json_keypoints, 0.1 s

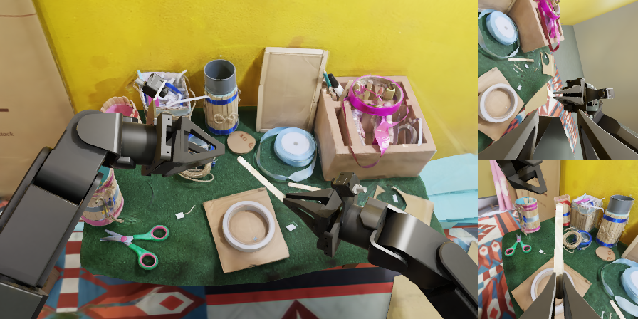R 470 -53 155, 57 78 -27, 81 -59 -1, 7. L 521 72 227, 6 -93 -37, -29 -37 88, 42. Camera 184 93 738, 53 -10 -84, -10 -99 6
{"right": {"points": [402.0, -146.5, 186.9, 459.1, -45.0, 155.0, 480.7, -60.8, 154.6]}, "left": {"points": [514.2, 183.5, 271.4, 512.0, 60.9, 254.1, 529.9, 83.7, 199.8]}}

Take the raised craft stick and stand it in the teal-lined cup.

{"right": {"points": [401.0, -145.8, 192.9, 461.6, -46.1, 163.2, 477.7, -57.9, 163.3]}, "left": {"points": [513.5, 167.9, 260.2, 511.8, 45.5, 241.1, 529.0, 69.4, 186.7]}}
